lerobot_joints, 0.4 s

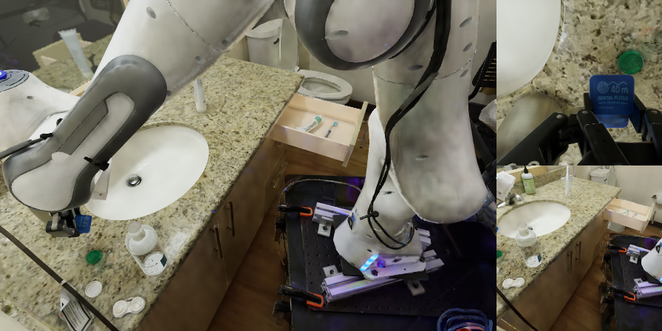R joints 6 24 -1 -107 3 141 -15, -64 671 85, -5 15 -99, -96 -28 0, 39. Camera -356 276 608, 68 4 -73, 6 -100 0
{"j1.pos": 5.8, "j2.pos": 23.9, "j3.pos": -0.7, "j4.pos": -107.4, "j5.pos": 3.5, "j6.pos": 140.5, "j7.pos": -14.9, "grip.pos": 44}

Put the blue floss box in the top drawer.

{"j1.pos": 5.6, "j2.pos": 23.5, "j3.pos": -0.7, "j4.pos": -107.9, "j5.pos": 3.6, "j6.pos": 141.3, "j7.pos": -15.7, "grip.pos": 0}
